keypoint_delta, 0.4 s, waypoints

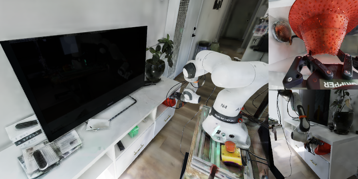R 420 832 1211, -61 35 71, -75 2 -66, 76. Camera 744, 1 54 84, 100 -3 0

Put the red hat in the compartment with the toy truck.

R485514504474505476531502528
